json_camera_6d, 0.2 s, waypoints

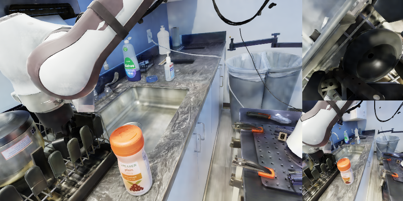R -220 137 493, 10 80 59, 31 54 -78, 83. Camera 542, -15 -87 -46
{"arm": {"position": [-0.220, 0.137, 0.493], "rotation": [0.947, -0.260, 0.190, 0.306, 0.542, -0.782], "gripper": 0.083}}

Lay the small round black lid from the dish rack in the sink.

{"arm": {"position": [-0.227, 0.114, 0.482], "rotation": [0.946, -0.264, 0.188, 0.306, 0.538, -0.786], "gripper": 0.043}}
